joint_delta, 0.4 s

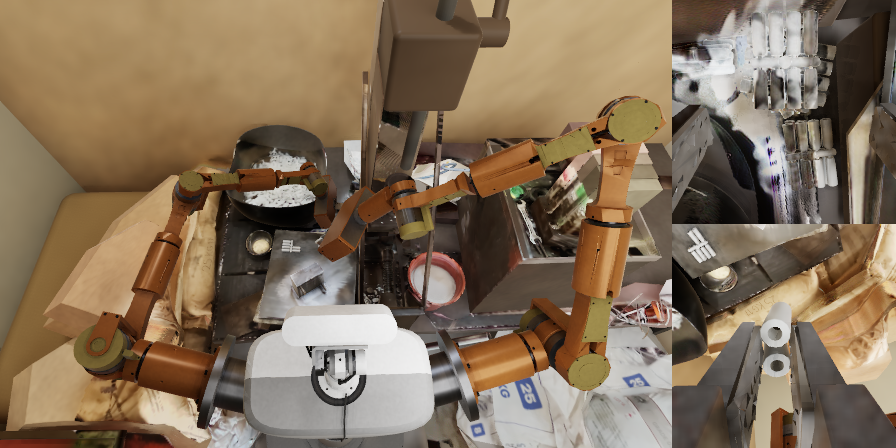R joints 47 72 150 116 113 -21 39, 280 24 482, 10 52 -85, -90 42 14, 8. L joints -2 86 14 -62 -111 52 31, 552 -12 131, -1 -29 -96, -100 8 -1, 56. Camera -152 13 1286, 51 -2 -86, -3 -100 1

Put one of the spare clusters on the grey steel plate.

R501502497498500501503492 L519540500563488503527499
